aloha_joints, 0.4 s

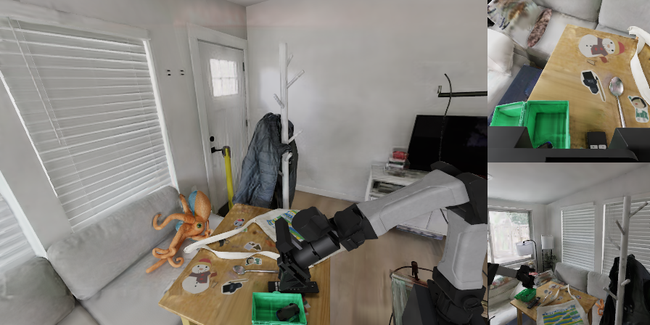R joints 26 99 69 -11 0 0, 412 204 107, 68 33 -65, 44 -90 0, 28. Camera 282 579 621, 49 -79 -36, -86 -51 -6
[0.461, 1.727, 1.207, -0.190, 0.007, 0.005, 0.38]

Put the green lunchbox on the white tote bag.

[0.461, 1.793, 1.179, -0.103, 0.003, 0.002, 0.39]
